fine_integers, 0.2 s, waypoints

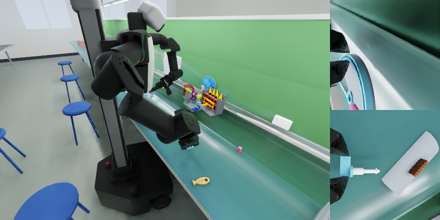R 211 -397 60, 33 46 -83, 95 -14 30, 36. L 157 462 20, -61 49 -62, -71 -68 16, 11. Camera -78 -940 647, 23 83 -51, 96 -27 0
21094,-39720,5963,-21150,-19817,-8710,3650,15690,46166,2035,-24091,11406,12475,1141

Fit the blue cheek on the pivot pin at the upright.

21077,-39712,5962,-21162,-19809,-8715,2502,15703,46189,3223,-24104,11392,12471,0
